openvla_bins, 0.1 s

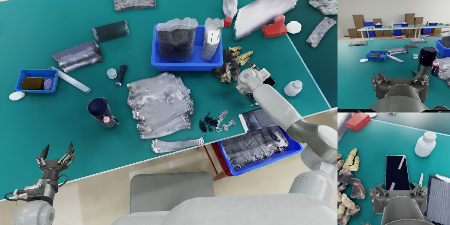R 454 -118 1149, 41 2 91, 61 74 -29, 89. L -426 125 859, -12 -68 72, 99 -13 5, 89. Camera 1035, 0 -37 -93

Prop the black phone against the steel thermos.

128 129 129 128 128 128 254 128 128 128 128 128 128 254
